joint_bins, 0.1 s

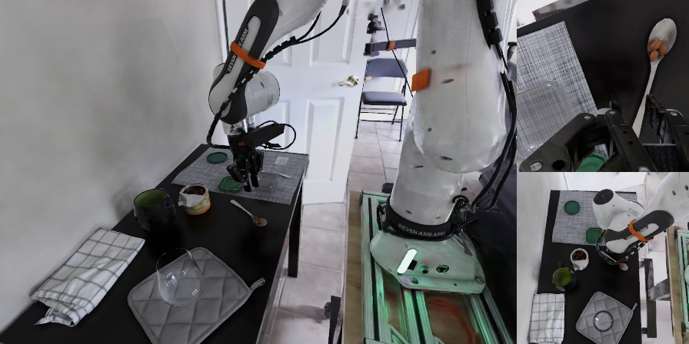R joints -4 10 -11 -141 8 139 -2, 410 -107 80, -18 11 -98, 36 93 4, 27. Camera 165 511 541, 29 -80 -53, -95 -31 -4

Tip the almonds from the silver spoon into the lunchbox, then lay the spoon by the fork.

128 129 128 130 130 125 131 84
